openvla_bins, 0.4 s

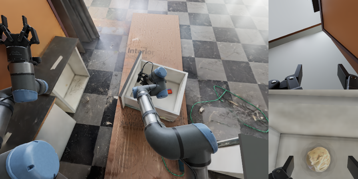R 41 -6 1110, -43 34 84, 28 -83 48, 88. L -459 -273 515, -9 -99 -6, -96 10 -24, 61. Camera 1091, 0 -50 -87

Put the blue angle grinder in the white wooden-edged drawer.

128 128 128 128 128 128 255 128 128 128 128 128 128 175
